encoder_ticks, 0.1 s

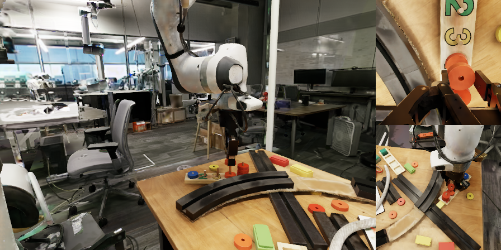R joints 13 23 -2 -120 1 145 55, 576 111 75, 0 1 -100, 71 71 0, 36. Camera 83 -277 338, 62 75 -23, 77 -64 -3
2191,2313,2028,681,2058,3693,2675,36

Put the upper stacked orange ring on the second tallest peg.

2193,2315,2027,682,2056,3694,2679,25
